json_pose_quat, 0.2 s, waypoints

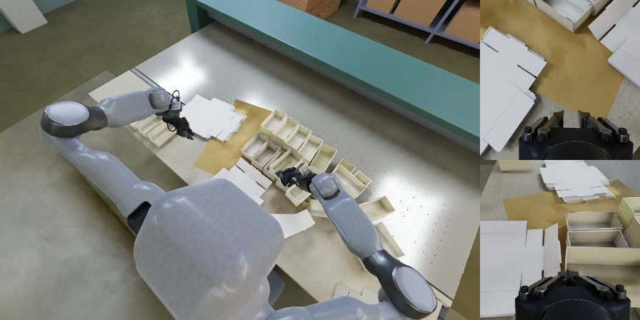R 499 106 142, 11 69 -72, 99 -8 8, 3. L 373 537 163, 29 -20 -94, -73 -68 -8, 24. Camera 14 -103 1092, 39 34 -86, 67 -75 0
{"right": {"position": [0.499, 0.106, 0.142], "rotation": [0.227, -0.672, -0.638, -0.300], "gripper": 0.003}, "left": {"position": [0.373, 0.537, 0.163], "rotation": [0.035, 0.899, -0.401, 0.174], "gripper": 0.024}}

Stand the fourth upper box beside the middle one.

{"right": {"position": [0.468, 0.171, 0.142], "rotation": [0.229, -0.685, -0.623, -0.300], "gripper": 0.001}, "left": {"position": [0.398, 0.479, 0.173], "rotation": [0.040, 0.917, -0.337, 0.209], "gripper": 0.025}}
